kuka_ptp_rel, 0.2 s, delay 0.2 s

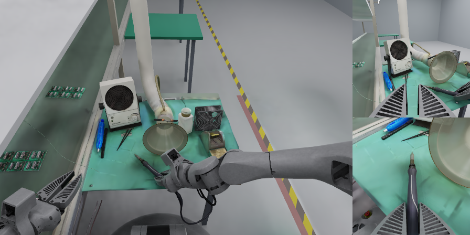R joints 4 -53 -119 -122 97 -19 -30, 518 -4 28, 47 43 -77, 68 -74 0, 21. L joints 133 -3 -31 -158 -12 34 -40, 410 244 203, 91 -32 -27, -34 -94 0, 20. Camera 14 -24 816, 73 -5 -68, -4 -100 3

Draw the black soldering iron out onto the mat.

R: PTP_REL {A1 -0.54, A2 0.34, A3 -0.03, A4 0.49, A5 -0.30, A6 0.30, A7 0.04}
R: GRIP(0.0)
L: GRIP(21.7)
